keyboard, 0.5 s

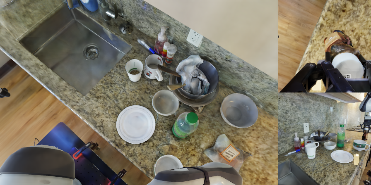R 266 776 -130, -1 100 -2, 26 2 97, 47. Camera 933, 0 93 37, 100 0 0

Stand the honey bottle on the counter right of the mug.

> f36 x39
